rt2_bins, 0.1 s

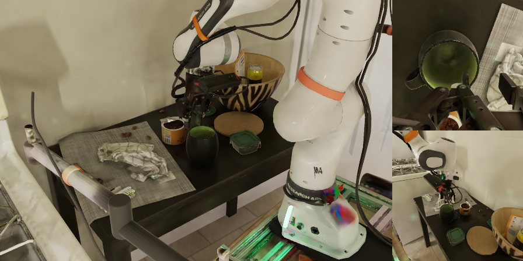R 419 -4 155, 1 14 -99, 8 99 14, 43. Camera -427 846 871, 60 -61 -53, -72 -70 0

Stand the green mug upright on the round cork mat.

0 129 129 121 128 128 128 132
